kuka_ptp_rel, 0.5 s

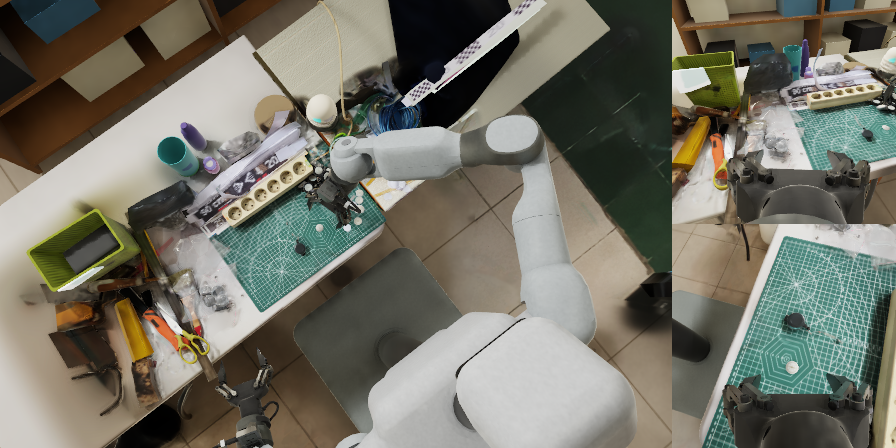R joints 18 56 -78 80 30 -19 -54, 470 -28 64, -11 35 -93, 95 31 0, 89. L joints 117 -68 -72 -135 -25 32 31, 299 342 203, 79 -21 -58, -26 -97 -1, 89. Camera 261 85 1481, 12 -9 -99, -59 -81 0

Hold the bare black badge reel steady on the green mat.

R: PTP_REL {A1 -0.11, A2 0.09, A3 -0.09, A4 -0.09, A5 0.03, A6 0.05, A7 0.34}
R: GRIP(49.4)
L: PTP_REL {A1 -0.82, A2 -0.18, A3 3.11, A4 0.01, A5 1.33, A6 -0.83, A7 -1.57}
L: GRIP(49.5)
